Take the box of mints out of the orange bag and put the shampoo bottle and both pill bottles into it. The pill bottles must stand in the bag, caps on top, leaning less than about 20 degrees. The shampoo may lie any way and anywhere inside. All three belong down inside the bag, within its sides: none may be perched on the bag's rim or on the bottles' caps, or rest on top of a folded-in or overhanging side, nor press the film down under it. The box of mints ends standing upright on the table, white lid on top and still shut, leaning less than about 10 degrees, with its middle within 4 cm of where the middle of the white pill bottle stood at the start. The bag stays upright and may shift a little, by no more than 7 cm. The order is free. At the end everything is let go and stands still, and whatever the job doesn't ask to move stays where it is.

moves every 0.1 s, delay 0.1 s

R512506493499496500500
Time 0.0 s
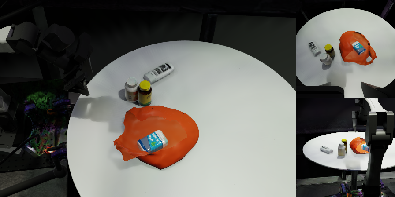C554 R455740436574567494492500400074

R523512486498491499500
R534518479497488499500
R532521484498488501500
R535526487498485502500
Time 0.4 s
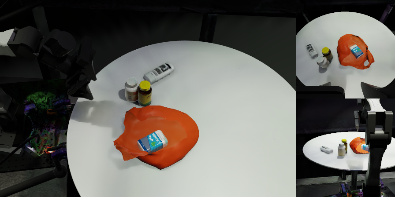C554 R460741430576565495495498400074

R536525487498483501500
R541525483497482500500
R534520486497485500500
R534520487497484499500
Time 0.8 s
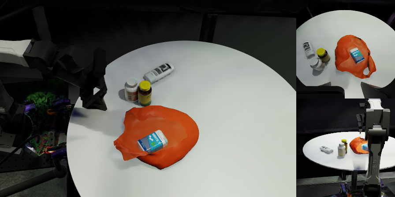C554 R469747425575566503507497400074

R535520486498483499500
R540522481497482498500
R533523484498485500500
R531526486498485501500
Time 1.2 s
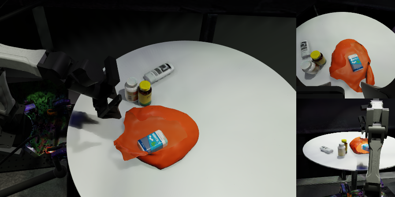C554 R479750419576564511519494402074

R532525487498484500500
R535525483498483500500
R528527485499486501500
R523528487499487503500
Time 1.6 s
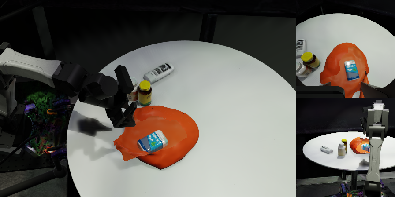C554 R490754413576562518531490405074

R517528492500488504500
R515526493500488504500
R510529495501490506500
R506531496502491507500
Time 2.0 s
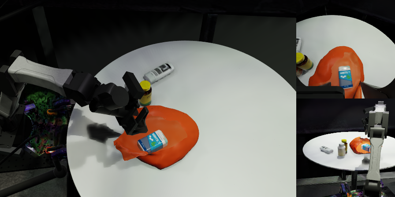C554 R497755409577560523539485409074

R503531497503493508500
R501530498503494508500
R501529498503494508500
R501529497503494508500
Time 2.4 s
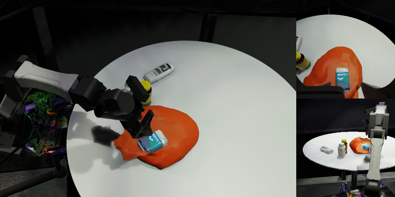C554 R500757407576560526543484411074

R502529497503495508500
R499530498504496508500
R496530500504497508500
R494528501504497508500
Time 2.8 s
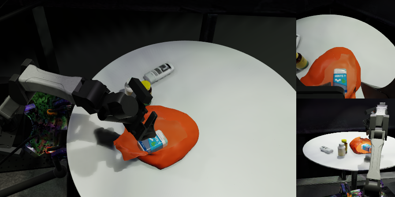C554 R502757406575560528546483413074

R495528502504497508500
R495528501504498508500
R495528501504498508500
R495526501503499508500
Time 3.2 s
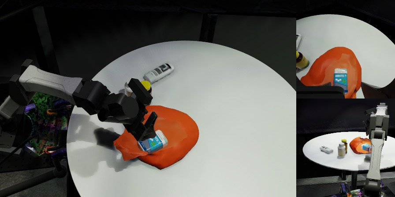C554 R502758406574560529547484413074

R496519501503499506500
R497511502502499504500
R498503501
hold
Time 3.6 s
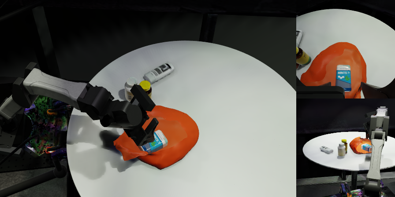C554 R501765407570564532549490413074

R501497499
R502496499
R502496499
R502496499
R502497499
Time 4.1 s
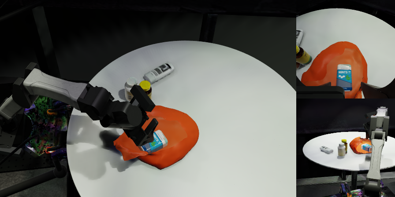C554 R501764407569564532549490414074

R501498499
hold
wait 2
R505514503498501503500
R509529505496501506500
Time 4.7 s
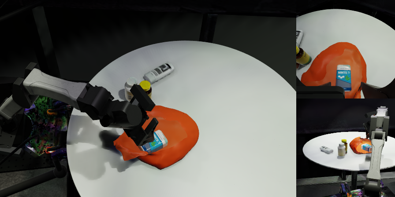C554 R501764406570564532549490414074

R510529505496501506500
R512535505494502507500
R512532506493502507500
R512528505492502506500
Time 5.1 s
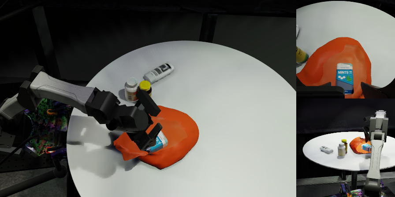C554 R503773407565569531550493414074

R511519502493502503500
R509515500494502502500
R509510499494502501500
R510511499494502501500
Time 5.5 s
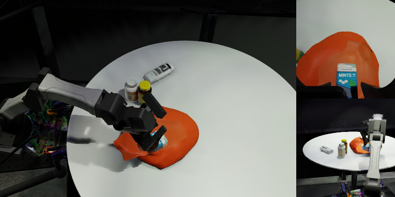C554 R504781409560574529550493414074

R510512501494502501500
R509511503495501501500
R509508502495501501500
R509508501495502501500
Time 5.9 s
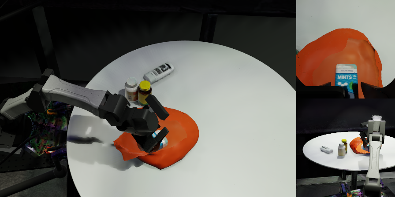C554 R506785409558576527550492414074

R508508501495502501500
R505508502496502502500
R504506502497502501500
R503504501497502501500
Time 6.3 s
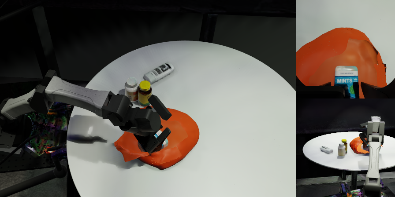C554 R507786410558577526550491414074

R502502501497502501500
R502502501497502501500
R502502501
R502501502
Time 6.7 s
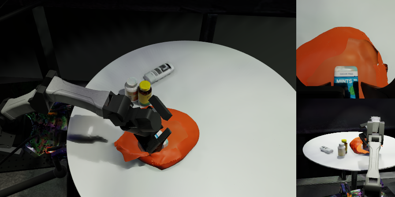C554 R507787409558578525550490414074

R502501501
hold
hold
hold
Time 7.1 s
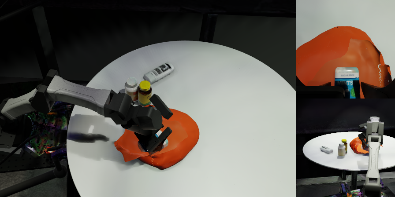C554 R507787410557579523550489414074

R501498499
hold
hold
hold
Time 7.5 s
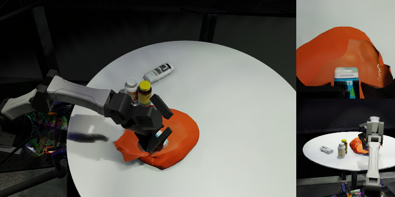C554 R508787410557579523549489414074

hold
hold
R500500500501499499460
R500500500501499499460
R500500501501499499460
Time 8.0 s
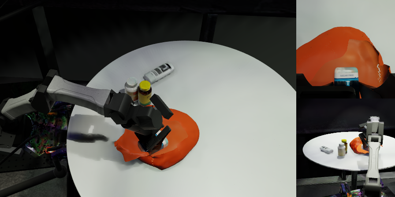C554 R508787410557579523549489414059

R500501503501499500460
R500501503501499500460
R500500502501499500460
hold
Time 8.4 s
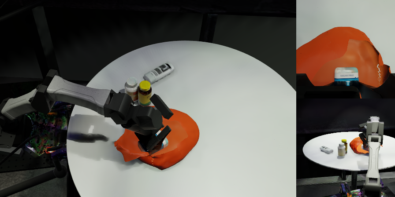C554 R508787410558579523549489414057

hold
hold
hold
hold
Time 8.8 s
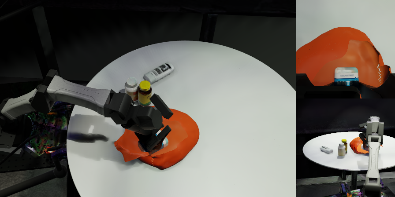C554 R508787410558578524550489414057

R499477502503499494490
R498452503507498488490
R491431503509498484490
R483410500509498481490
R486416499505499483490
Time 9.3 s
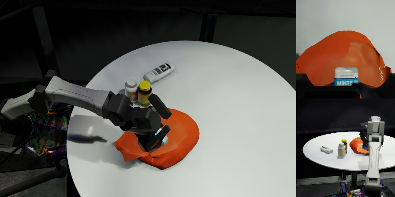C554 R506782411561573531551495414057

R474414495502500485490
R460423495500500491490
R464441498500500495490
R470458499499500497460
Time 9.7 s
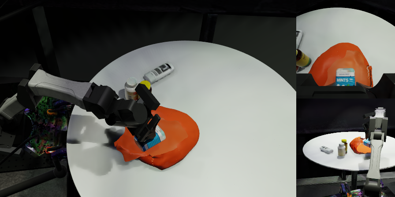C554 R501762408569564533549491413026

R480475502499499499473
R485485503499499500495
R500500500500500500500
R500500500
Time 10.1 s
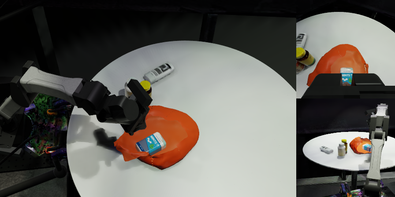C554 R499759408570563533549491413000

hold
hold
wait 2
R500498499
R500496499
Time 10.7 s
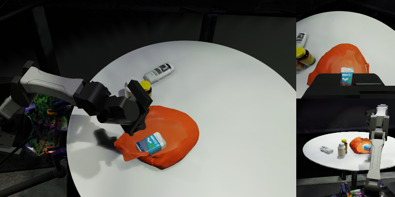C554 R499760408569564533549492413000

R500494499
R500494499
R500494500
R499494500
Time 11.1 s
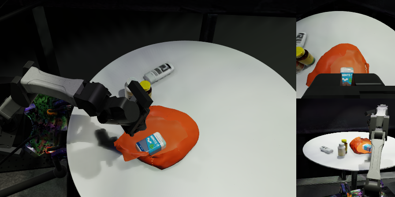C554 R499761408570564533549491413000

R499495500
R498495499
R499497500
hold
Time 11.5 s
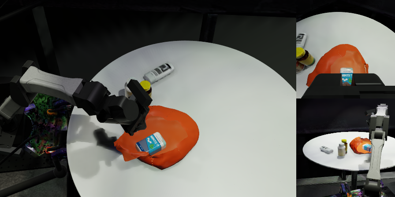C554 R499759408570563533549490413000

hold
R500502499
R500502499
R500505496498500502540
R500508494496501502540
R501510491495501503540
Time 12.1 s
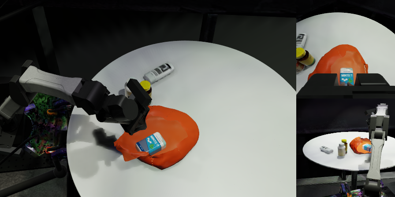C554 R499759408571563532549490413029

R501512490494501503540
R501513489494501503527
R501515490494500503516
R501516490494500504500
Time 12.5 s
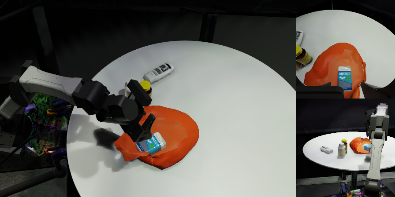C554 R499760406571565529548486413075

R502516492495500504500
R501515493497500504500
R501515495498500503500
R501514496499500503500
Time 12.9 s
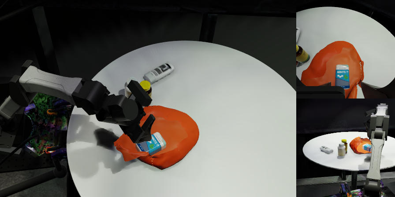C554 R499760404571566526547483414074

R502514497499500503500
R502513496499500503500
R502512497
R502512498
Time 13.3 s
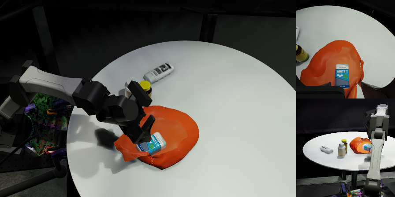C554 R499761404570567525547483414074

R502511499
R501509499
R501504499
hold
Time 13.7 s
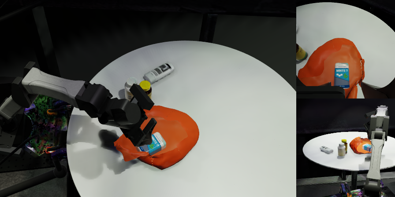C554 R499764403568568525548484414074

R499496501
R498497502
R497499502
R497499501
